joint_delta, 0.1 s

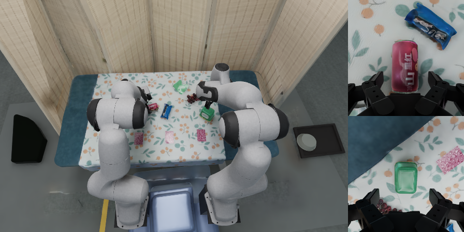R joints 7 7 -5 -132 1 139 84, 524 -237 163, 0 0 -100, -79 61 0, 85. L joints -11 27 6 -124 -46 151 61, 574 171 50, 10 -32 -94, -94 -33 1, 78. Camera -174 29 1264, 49 -2 -87, -3 -100 1

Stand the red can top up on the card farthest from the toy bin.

R500500500500500500500501 L504516491509487509516501
